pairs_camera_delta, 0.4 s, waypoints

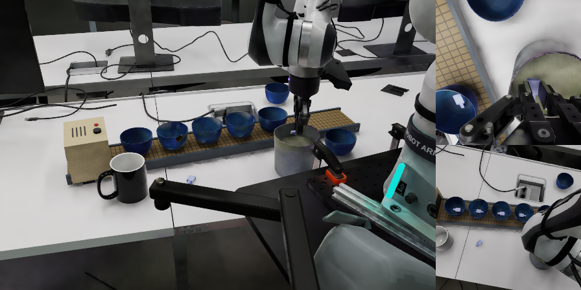R 214 -41 1104, 2 83 56, -4 56 -83, 16. Camera 667, 0 -84 -54

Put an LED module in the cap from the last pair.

position x=+50 y=-39 z=-13 rotation rx=-1.5 ry=-5.9 rz=-2.9 grip=-16
